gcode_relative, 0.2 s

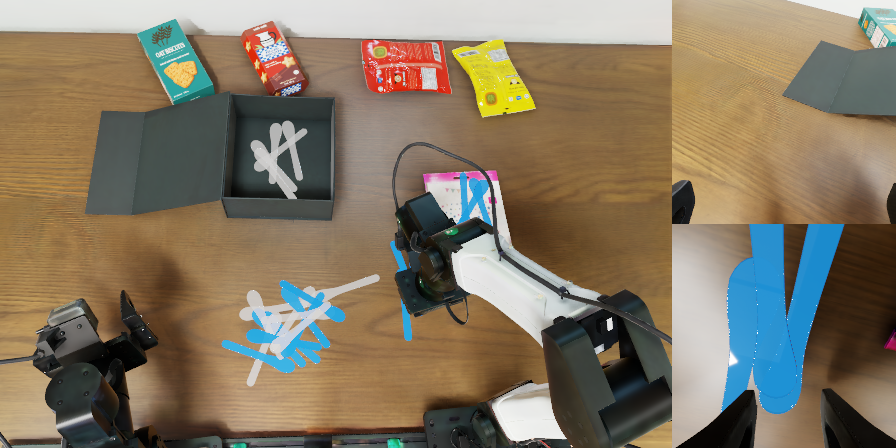R 209 -181 25, -4 -1 -100, 21 -98 1, 32. L 211 304 135, 89 25 -39, 30 -95 8, 90. Camera 31 45 924, 33 -10 -94, -11 -99 7

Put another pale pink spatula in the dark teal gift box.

T1 G91 G1 X-2.2 Y3.5 Z30.3 A-0.2 B0.6 C8.2 S32.1
